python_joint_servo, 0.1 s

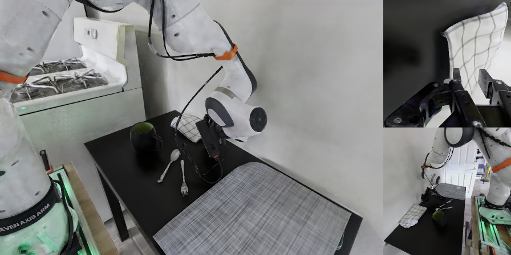R joints 7 40 -19 -112 84 115 -67, 605 64 54, 21 78 -59, -1 61 79, 26. Camera 91 -423 514, 56 63 -53, 76 -65 2
arm.servo_j([0.130, 0.706, -0.338, -1.957, 1.464, 1.998, -1.174])
arm.gripper.move(0.026)

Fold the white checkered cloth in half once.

arm.servo_j([0.097, 0.765, -0.320, -1.890, 1.485, 1.960, -1.196])
